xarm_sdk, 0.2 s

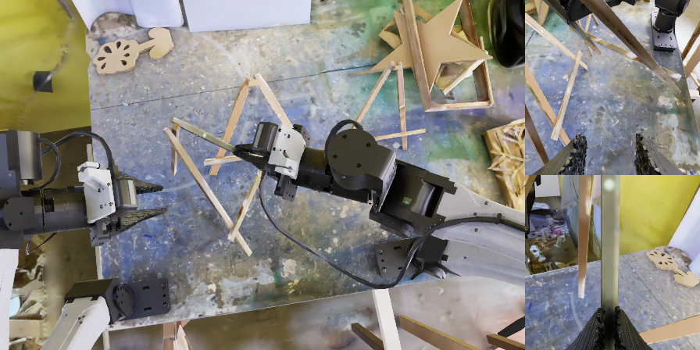R 203 23 261, 43 86 -29, 90 -42 9, 8. L 151 160 257, 4 -86 -51, -100 -7 4, 33. Camera 52 16 820, 20 -3 -98, -15 -99 0
right.set_servo_cartesian([203.0, 23.0, 260.9, 162.8, -72.6, 81.5])
right.set_gripper_position(76)
left.set_servo_cartesian([151.2, 160.0, 257.5, 175.1, -59.0, -81.8])
left.set_gripper_position(298)

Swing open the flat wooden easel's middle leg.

right.set_servo_cartesian([236.7, 63.3, 254.2, 166.0, -75.3, 56.6])
right.set_gripper_position(0)
left.set_servo_cartesian([143.4, 181.1, 292.0, 175.5, -53.4, -70.1])
left.set_gripper_position(297)
